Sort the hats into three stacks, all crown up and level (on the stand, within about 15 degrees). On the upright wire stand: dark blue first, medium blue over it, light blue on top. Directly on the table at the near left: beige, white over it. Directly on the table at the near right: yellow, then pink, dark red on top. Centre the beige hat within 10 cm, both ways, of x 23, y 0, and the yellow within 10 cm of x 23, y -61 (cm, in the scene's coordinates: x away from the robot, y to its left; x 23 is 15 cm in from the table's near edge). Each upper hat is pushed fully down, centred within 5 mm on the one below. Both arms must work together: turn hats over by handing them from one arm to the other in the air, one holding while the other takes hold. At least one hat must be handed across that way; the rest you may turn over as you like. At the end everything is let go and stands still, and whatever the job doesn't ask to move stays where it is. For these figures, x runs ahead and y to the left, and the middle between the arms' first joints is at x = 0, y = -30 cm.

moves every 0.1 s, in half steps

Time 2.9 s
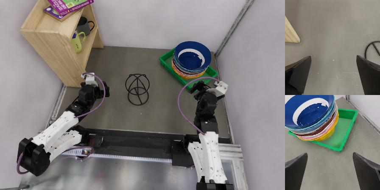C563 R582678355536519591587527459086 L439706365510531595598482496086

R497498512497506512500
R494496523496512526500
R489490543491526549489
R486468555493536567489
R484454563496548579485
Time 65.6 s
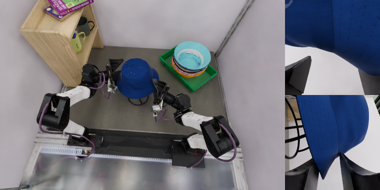C563 R511677359413483545512402487037 L472679390598501518500600496086

R495590488481494481500 L505536488
R495576488483492483500 L505522488506500500500
R497570486485492487500 L505512486506500500500
R497566486483492487500 L503510488
R497566488483494489500 L505510488
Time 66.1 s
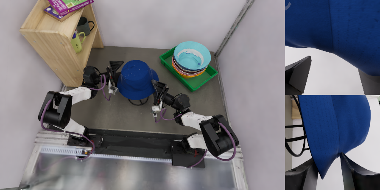C563 R511680360412487546509401487038 L472681390598501518499600497086

R497564488483494489500 L505508486
R499564486481492491500 L505510486
R497558488483494491500 L505510486
R497546492485494493500 L505504488
R496532494490496495500 L506492494506502500500
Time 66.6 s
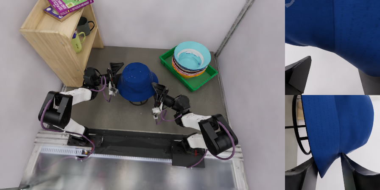C563 R511685358411490545506401491040 L472684389598502519499600495086

R496524496490496497500 L506488496506502498500
R496520496492496497500 L506488496506502498500
R496518498492496497500 L504488496506502498500
R496516498492498497500 L504490494
R496516498492498499500 L504492496
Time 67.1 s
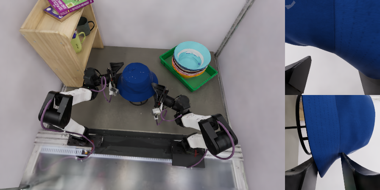C563 R511685358411491544505401491040 L472683389598501519499600498086

R498514500492500499500 L504494496
R500510502494500498500 L504494496
R500510502 L502496496
R500508502 L502496496
R500506502 L502496496
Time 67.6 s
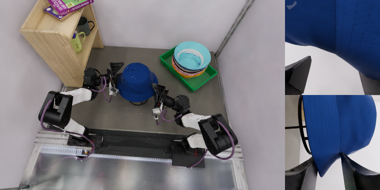C563 R511686358411492544505400492041 L472683389598501519499600498086

R500506502 L502496496
R500504502 L502496496
L502496496
L502496496
L502496496
L502496496
L502496498
R494498506 L498498504
R491498515 L497500508500504500500
R493510513498500498500 L497514508
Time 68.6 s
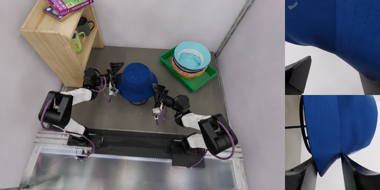C563 R511687358411494544504400494041 L472684389598501519499600498086

R495524512496500494500 L497526508
R498530506495500492504 L495534508
R498534504497500490500 L494534506
R498534502499500488505 L490534507
R500520500507500489500 L487540511
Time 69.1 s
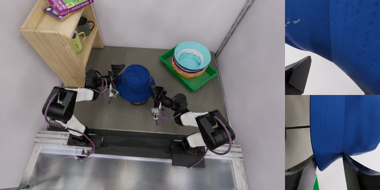C563 R511699359410506544497400508047 L473687388599499514501600502086

R502498498516500493500 L481548515496494502500
R504472500526500496500 L475554520490490503500
R506446504534502502513 L470564526484488505500
R506434506538502501513 L466568530482484505500
R522448498540500503516 L451590540478484506500
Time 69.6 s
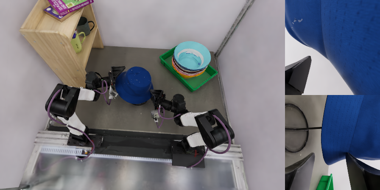C563 R511709357411518541489403521060 L474688387600497509503600509086

R536460493544500505507 L433612549476482506500
R532454496547500507505 L439604546476482506500
R516432505551500508500 L452580535476484506500
R497400514557498510500 L469548522480486503500
R495392518559498512500 L475540522482486503500
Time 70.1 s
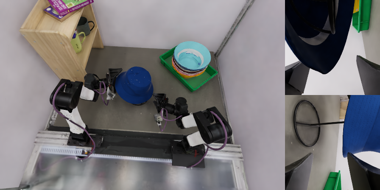C563 R516716354411522541488404525065 L469696390599498510501600508086

R495398518555500510500 L476542524478486504500
R497400518555500510500 L474546526476484504500
R497408516549500509500 L478546524476486504500
R499416514543500509500 L481544519478488504500
R499426512537500509500 L487538517480490503500
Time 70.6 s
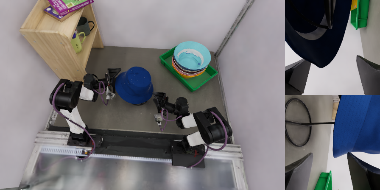C563 R516711355411516542489402513065 L466698391599499514501600504086

R499434512531502508500 L495530510484494503500
R501446510525502508500 L498518506490498503500
R501456510519502507500 L500510502
R501466508514502505500
R501478508508502503500
